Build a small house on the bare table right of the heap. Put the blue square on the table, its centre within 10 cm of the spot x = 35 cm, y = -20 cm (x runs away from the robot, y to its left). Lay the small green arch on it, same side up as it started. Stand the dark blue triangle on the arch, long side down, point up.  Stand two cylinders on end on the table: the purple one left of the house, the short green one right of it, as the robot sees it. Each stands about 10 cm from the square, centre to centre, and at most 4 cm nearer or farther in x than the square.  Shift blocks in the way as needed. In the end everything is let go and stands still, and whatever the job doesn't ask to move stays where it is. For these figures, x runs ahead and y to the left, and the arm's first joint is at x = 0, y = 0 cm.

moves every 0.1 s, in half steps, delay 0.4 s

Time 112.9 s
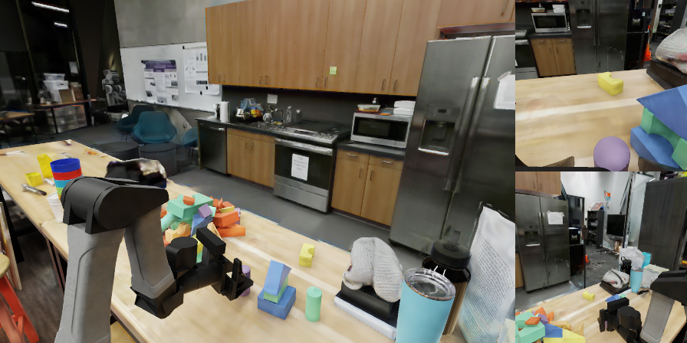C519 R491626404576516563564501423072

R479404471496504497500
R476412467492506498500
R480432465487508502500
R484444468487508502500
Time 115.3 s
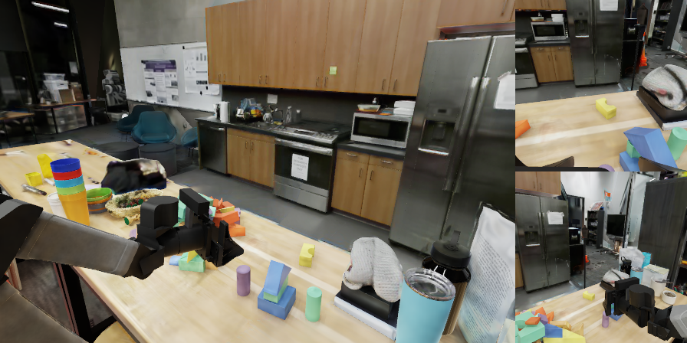C519 R485598398578514561562500422072

hold
hold
hold
hold
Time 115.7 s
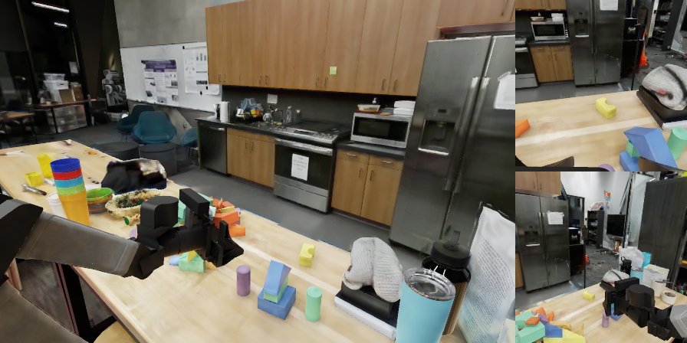C519 R485598398578514562562500422072

hold
hold
hold
hold
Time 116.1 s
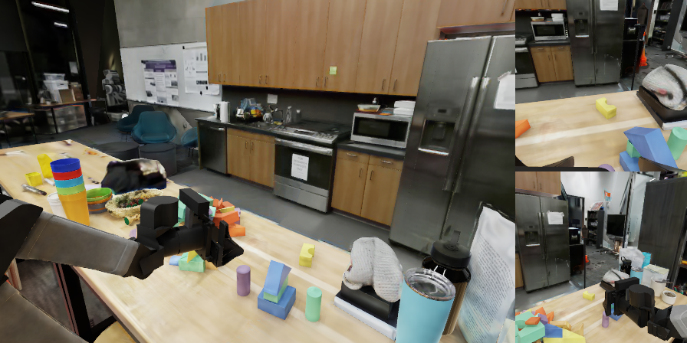C519 R485598398578514562562500422072

done
